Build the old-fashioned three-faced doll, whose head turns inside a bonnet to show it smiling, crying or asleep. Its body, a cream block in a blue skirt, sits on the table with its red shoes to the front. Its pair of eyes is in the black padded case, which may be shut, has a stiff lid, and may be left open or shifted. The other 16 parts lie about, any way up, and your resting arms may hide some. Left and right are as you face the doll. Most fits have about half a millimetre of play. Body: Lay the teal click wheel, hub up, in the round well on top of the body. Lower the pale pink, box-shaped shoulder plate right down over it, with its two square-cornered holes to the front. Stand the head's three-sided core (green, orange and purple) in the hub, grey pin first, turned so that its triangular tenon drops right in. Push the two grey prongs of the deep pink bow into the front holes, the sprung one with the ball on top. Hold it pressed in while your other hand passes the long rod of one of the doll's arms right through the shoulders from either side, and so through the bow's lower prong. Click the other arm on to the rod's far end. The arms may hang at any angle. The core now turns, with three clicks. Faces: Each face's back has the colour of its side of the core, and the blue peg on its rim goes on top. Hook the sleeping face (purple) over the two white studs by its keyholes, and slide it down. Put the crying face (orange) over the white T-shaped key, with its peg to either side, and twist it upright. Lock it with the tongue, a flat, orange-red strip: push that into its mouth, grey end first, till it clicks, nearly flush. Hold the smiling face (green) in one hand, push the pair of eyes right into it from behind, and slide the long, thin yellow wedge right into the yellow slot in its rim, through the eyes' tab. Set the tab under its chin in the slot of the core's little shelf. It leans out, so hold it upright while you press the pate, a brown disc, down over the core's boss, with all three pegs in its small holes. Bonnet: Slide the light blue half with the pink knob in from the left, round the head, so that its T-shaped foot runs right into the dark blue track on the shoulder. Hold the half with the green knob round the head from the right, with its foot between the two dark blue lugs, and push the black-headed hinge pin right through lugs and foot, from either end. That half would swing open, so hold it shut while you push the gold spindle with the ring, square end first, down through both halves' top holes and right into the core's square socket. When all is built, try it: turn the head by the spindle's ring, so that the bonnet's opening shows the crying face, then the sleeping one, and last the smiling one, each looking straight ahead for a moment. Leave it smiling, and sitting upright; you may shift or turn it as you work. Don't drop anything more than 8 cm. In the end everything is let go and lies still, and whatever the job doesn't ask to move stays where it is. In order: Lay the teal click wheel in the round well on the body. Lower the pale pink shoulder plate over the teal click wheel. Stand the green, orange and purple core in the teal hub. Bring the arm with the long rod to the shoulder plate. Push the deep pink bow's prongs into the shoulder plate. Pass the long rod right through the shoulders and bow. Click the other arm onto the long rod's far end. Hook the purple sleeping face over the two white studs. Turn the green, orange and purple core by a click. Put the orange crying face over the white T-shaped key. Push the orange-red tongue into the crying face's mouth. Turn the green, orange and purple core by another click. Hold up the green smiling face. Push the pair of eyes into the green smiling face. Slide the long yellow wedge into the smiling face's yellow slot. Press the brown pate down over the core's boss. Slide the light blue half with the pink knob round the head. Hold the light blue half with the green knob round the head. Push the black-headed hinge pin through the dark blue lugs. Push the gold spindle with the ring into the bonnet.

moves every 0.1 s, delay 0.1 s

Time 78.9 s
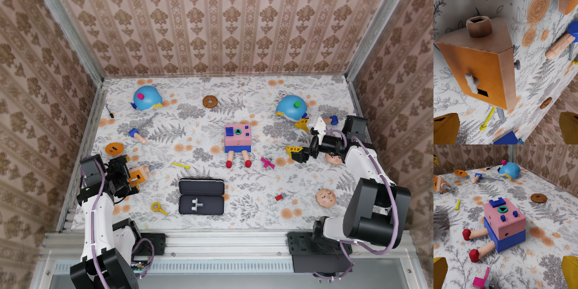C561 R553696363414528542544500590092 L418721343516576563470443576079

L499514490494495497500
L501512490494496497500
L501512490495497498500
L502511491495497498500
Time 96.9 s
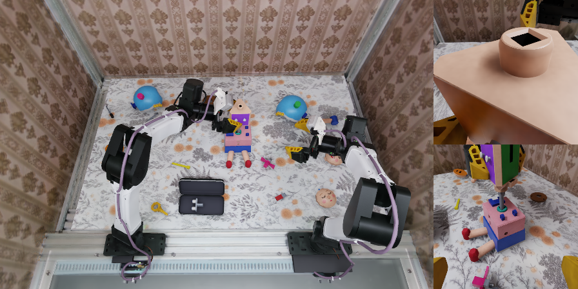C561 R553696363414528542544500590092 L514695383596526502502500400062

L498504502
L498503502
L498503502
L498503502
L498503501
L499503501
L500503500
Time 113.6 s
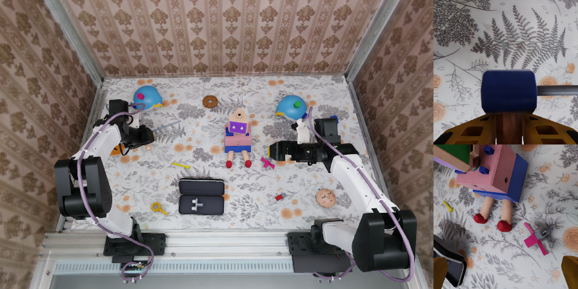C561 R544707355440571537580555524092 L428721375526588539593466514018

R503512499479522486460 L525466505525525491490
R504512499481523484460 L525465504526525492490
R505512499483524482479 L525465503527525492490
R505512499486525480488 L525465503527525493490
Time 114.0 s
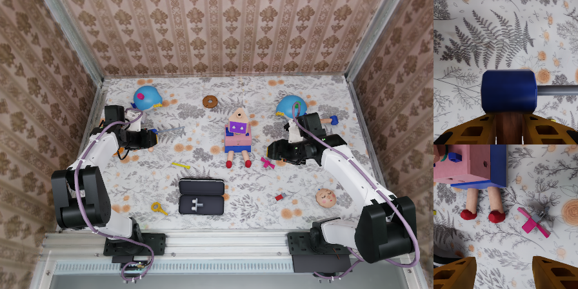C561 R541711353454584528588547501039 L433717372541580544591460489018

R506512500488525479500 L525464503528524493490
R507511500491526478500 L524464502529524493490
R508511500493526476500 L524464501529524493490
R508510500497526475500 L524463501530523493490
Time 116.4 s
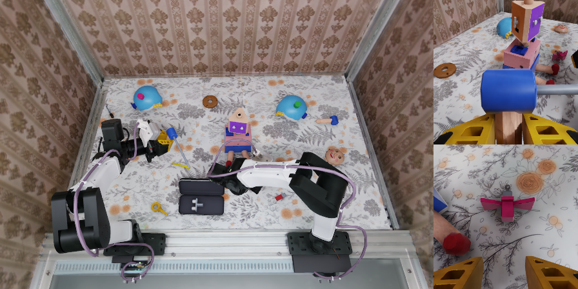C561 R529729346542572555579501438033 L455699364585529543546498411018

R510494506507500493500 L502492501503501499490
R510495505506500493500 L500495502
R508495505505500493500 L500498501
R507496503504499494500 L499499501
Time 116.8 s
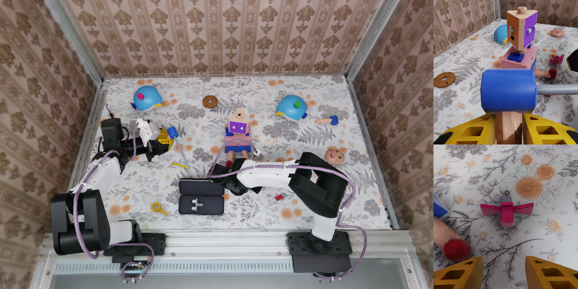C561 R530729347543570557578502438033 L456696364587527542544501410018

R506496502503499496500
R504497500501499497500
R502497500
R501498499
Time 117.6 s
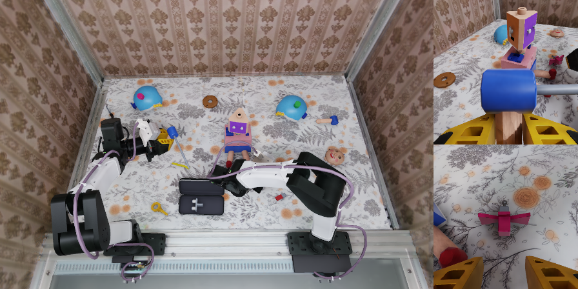C561 R532728348547565560579500438033 L456696364587526542544501410018

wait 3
R498499500
R498499500
R498499500
hold
R501501503500501501493
R503503505500501501493
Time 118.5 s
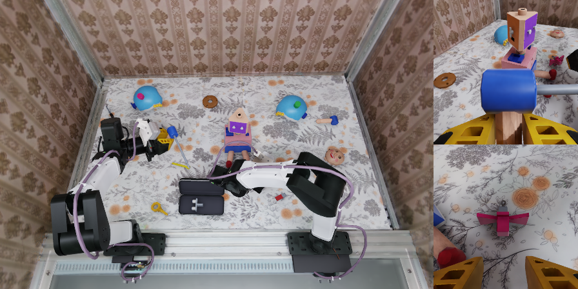C561 R532728348547565559579500438031 L456696364587526542544501410018

R504505507
R505507508
R505509510500501502500
R507511510500502503500
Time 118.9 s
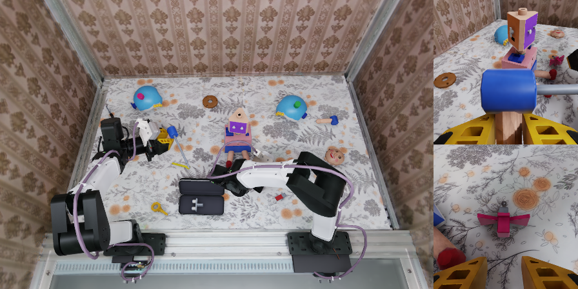C561 R532728348547565559579499439026 L456696364587526543544501410018

R507512509500502503500
R507513509
R506513509
R506513509500501503500
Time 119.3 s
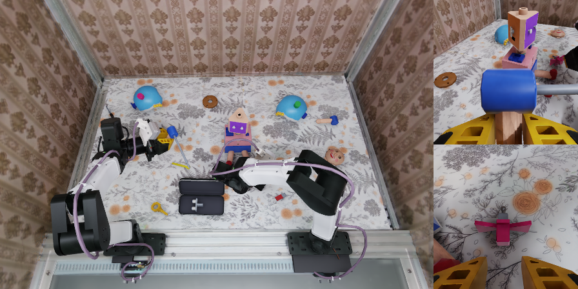C561 R534730350547566559579499438026 L455696364586527543544501410018

R505513509
R505514509499501503500
R505514509499501503500
R506515509499501503500
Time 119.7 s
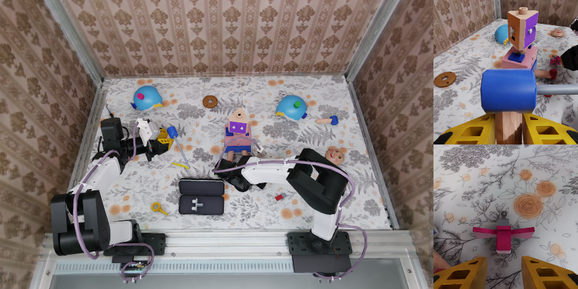C561 R535731352547566558579499438026 L455696364586527543544500410018

R505514506
R505514506
R504514506
R504514506
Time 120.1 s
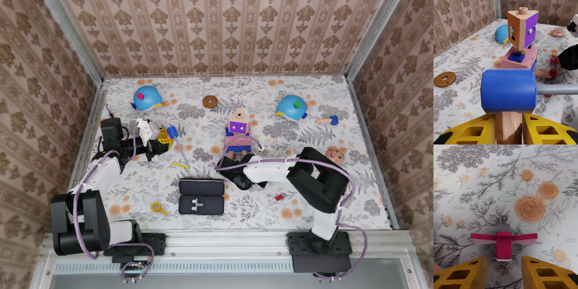C561 R536733354546567558579499438026 L455696364586527543544500410018

R505514506
R506516506
R506515505
R504514504
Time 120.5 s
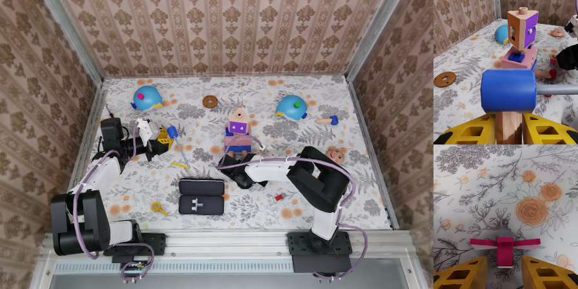C561 R537734355546567558579500438026 L455696364586527543544500410018

R503513503
R503512502
R503512502
R504512501
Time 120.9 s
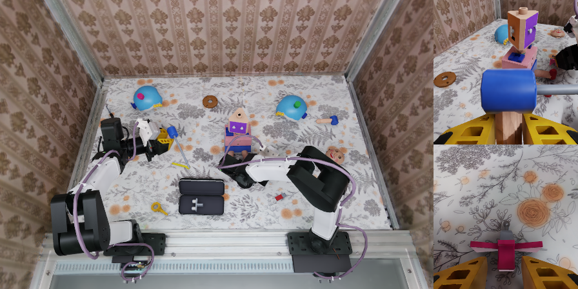C561 R537734356546567559579500438026 L455696364586527543544500410018

R503511501
R501508501
R499504501
hold
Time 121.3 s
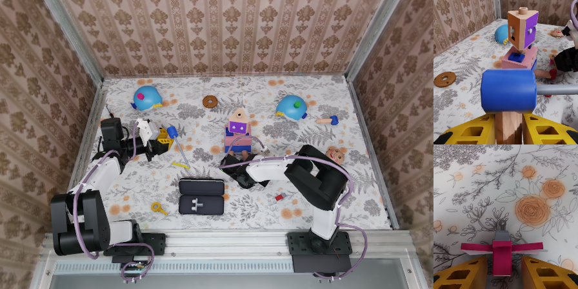C561 R538737356546568557578500437026 L455696364586527543544500410018

hold
hold
hold
R501500500500500499474
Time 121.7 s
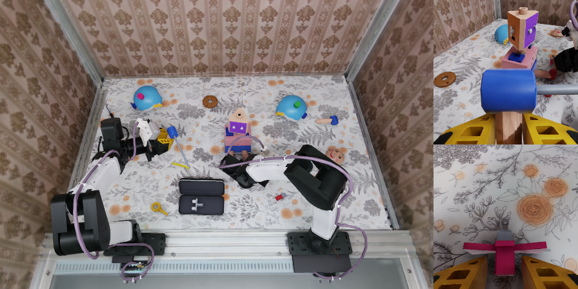C561 R538737356545568558578501437026 L455696364586527543544500410018

R501500499500500499474
R501500500500500499488
R501500500500500499487
R501500500500500499487
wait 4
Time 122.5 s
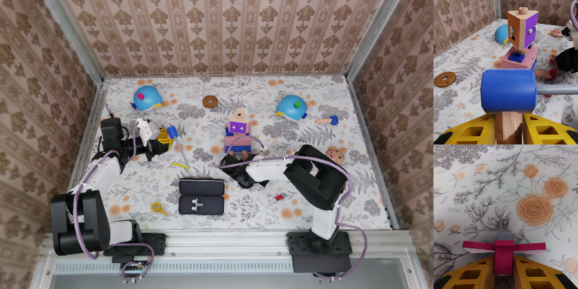C561 R538737356545568558578501437013 L455696364586527543544500410018

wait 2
R500485499
R499469498
R483457499499493501490
R465446500500487503490
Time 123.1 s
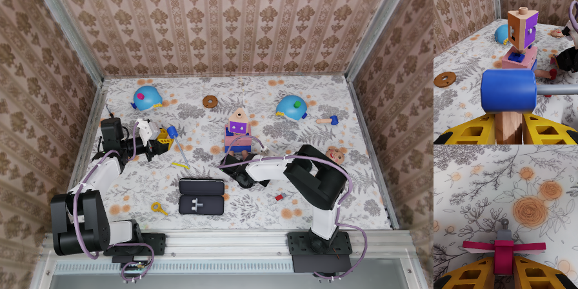C561 R539735356547568556578497438013 L455696364586527543544500410018

R457451501501480505490
R455461498501476504490
R463476497501474503490
R464482501502473504490
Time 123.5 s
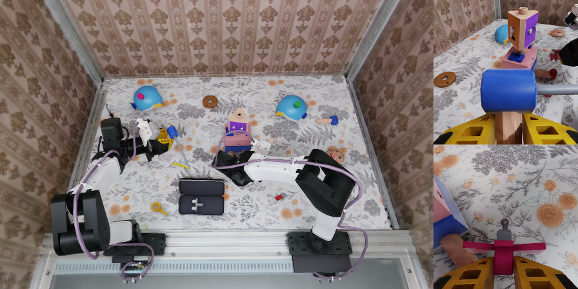C561 R529726356537568563588497452013 L455696364586527543544500410018

R464486503504472506490
R463487504505471507490
R460487504507471508490
R458485505510471508490
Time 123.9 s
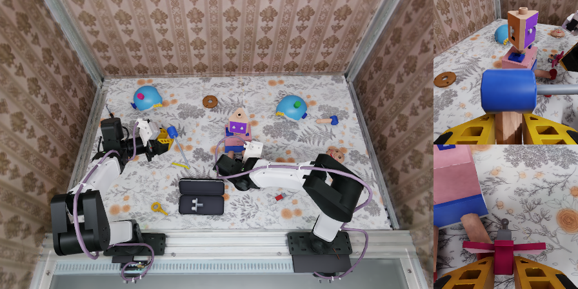C561 R524727355523569568596492475013 L455696364586527543544500410018

R458483508512473509490
R460481510512475509490
R464481509510481510490
R470480510507487510490
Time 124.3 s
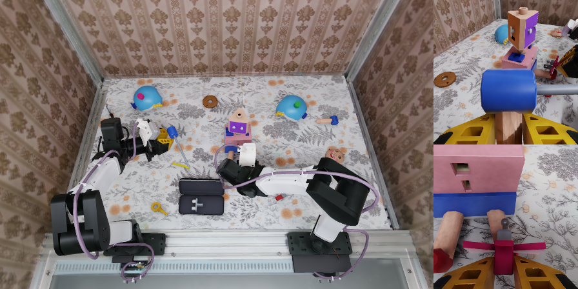C561 R519729356509565575600491497013 L455696364586527543544500410018

R475480511506492511490
R480480512505495511490
R482480513505496510490
R485481515505498510490
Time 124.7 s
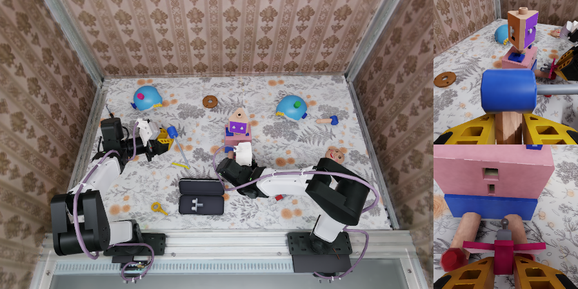C561 R515728357502565576600491505013 L455696364586527543544500410018

R485481514505498510490
R483481512505498510490
R483482510505498510490
R483482509505498510490
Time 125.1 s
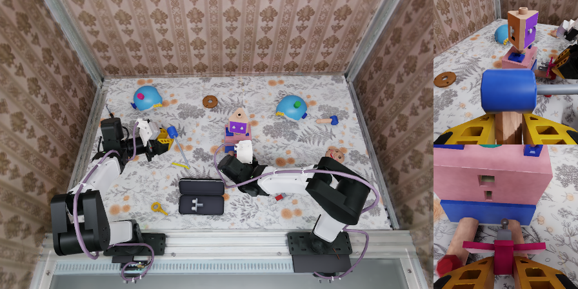C561 R516728359502565576599491505013 L455696364586527543544500410018

R483482509505499510490
R483482508505499510490
R485483508505499509490
R487484507504499508490
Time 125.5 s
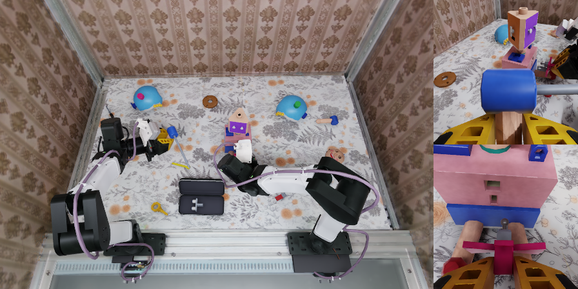C561 R514727360499564577600494506013 L455696364586527543544500410018

R491488504503499506490
R495491502502500504490
R498493501
R500494500
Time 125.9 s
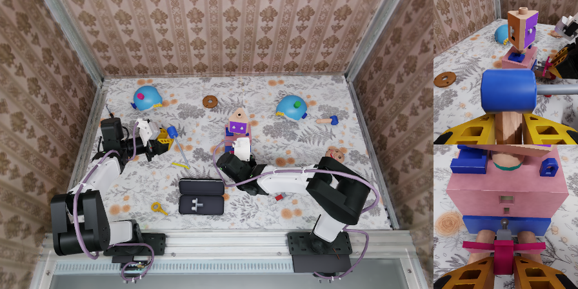C561 R512725361496562578600499506013 L455696364586527543544500410018

R500495500
R500497500
hold
hold
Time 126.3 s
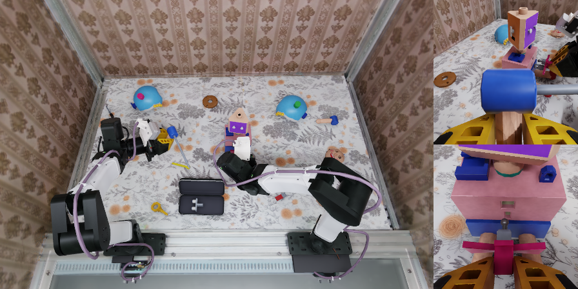C561 R511724361495561579600500506013 L455696364586527543544500410018

hold
R502501502
R502500504500502501490
R502500504
R501500503
R501502502
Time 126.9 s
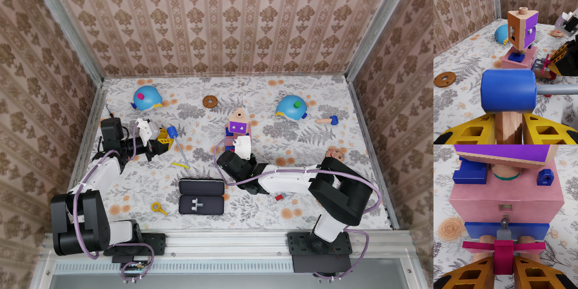C561 R512723362495561579600501506013 L455696364586527543544500410018

R501502501
R501502501
R501502501
R500502501
R500502501
R500502500
R500503500
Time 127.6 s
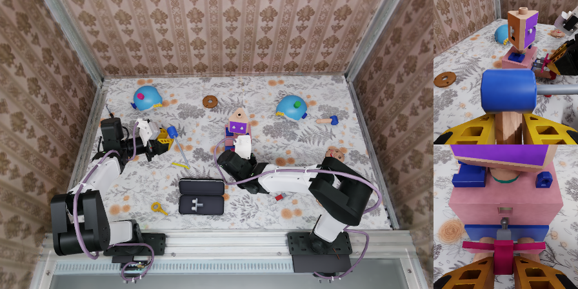C561 R512723362495561579600501505013 L455696364586527543544500410018

R500503500
R500503500
R500503500
R500503500
R501504500
R501504500
R501504499
R501504499
R501505499
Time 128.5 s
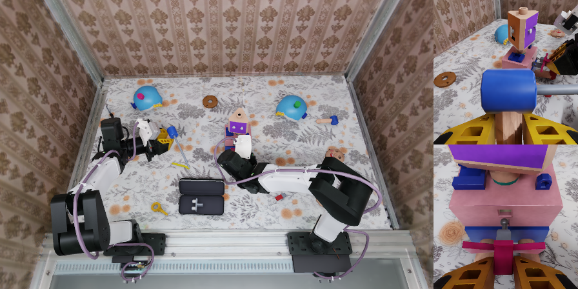C561 R512723362495561579600502504013 L455696364586527543544500410018

R501504499
R501504499
R501502499
R501502499
R501502499
R501502499
R501501499
R501501499
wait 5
R501502500
R501502501499500499490
R501502502
R501501503
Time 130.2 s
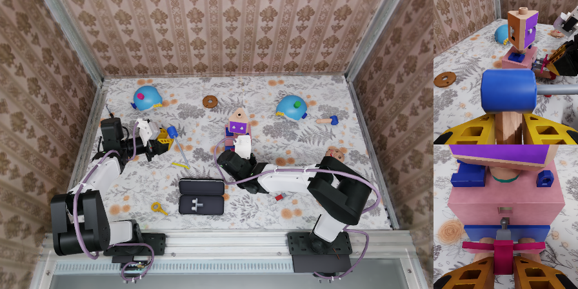C561 R512724362495561579600502505013 L455696364586527543544500410018

R500501503
R498501502
R498499502
R498496502
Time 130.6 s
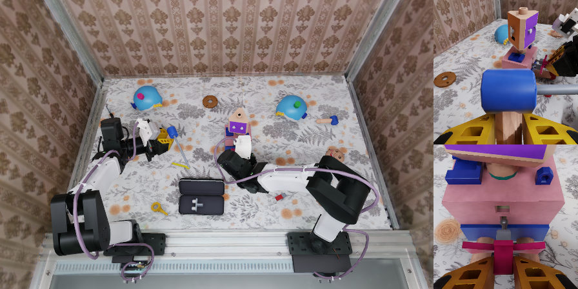C561 R512725363496562579600501504013 L455696364586527543544500410018

R500496503
R501496503
R500497503
R499498503
R499497504
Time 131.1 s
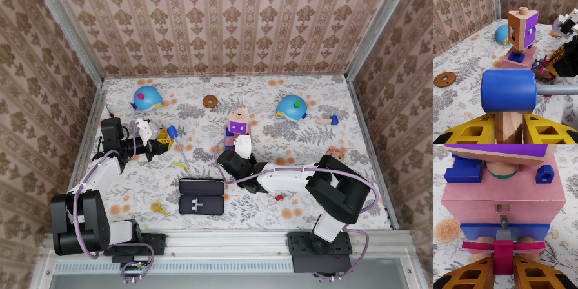C561 R512725363496562578600501505013 L455696364586527543544500410018

R499496504
R499496507
R499496509
R499496512
R499495514
R499495516
R499495518
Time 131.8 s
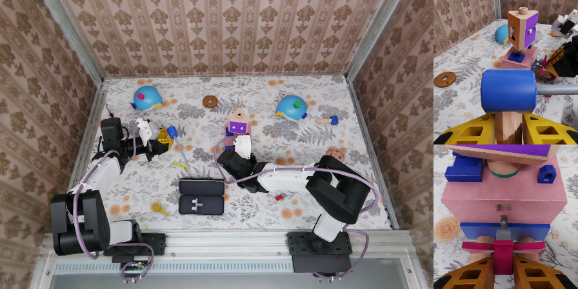C561 R512725363496562578600500506013 L455696364586527543544500410018

R498495521
R499495522
R499495523
R500495523502502501490
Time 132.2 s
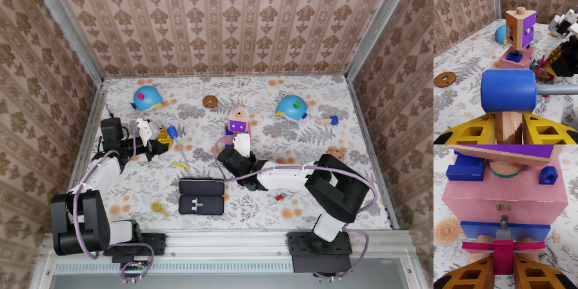C561 R512725364495563577600500507013 L455696364586527543544500410018

R500495521503502501490
R500495519503502502490
R501496517503502502490
R501496517503503502490
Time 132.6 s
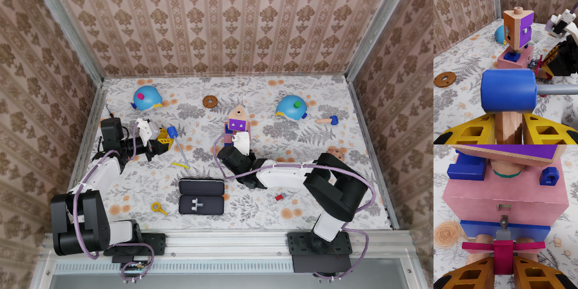C561 R511725365495563577600499507013 L455696364586527543544500410018

R501496517503503502490
R501495517503503502490
R501495517503503502490
R501495517503503502490
R501495517503503502490
R501495517503503502490
R501495517503503502490
R501495517503503502490
R501496517503503502490
R499496512503504503490
R497497508503504503490
R497498505503505503490
R497499502503506502490
R497500499502506502490
R497500497502506502490
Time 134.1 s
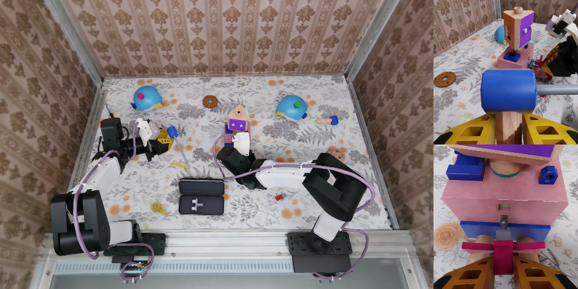C561 R511725365496563578600500505013 L455696364586527543544500410018

R498500497501505501490
R499498497501504500490
R499495495500503499490
R500495495
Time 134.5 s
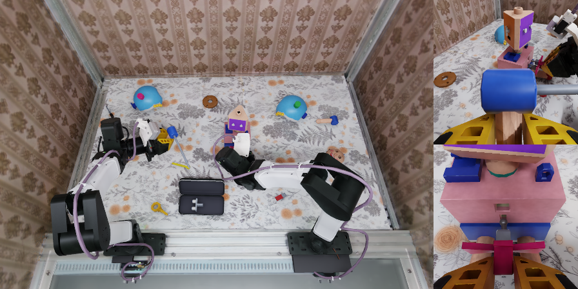C561 R511725365497562579600503501013 L455696364586527543544500410018

R500495496
R500495497
R500495498
R501494501
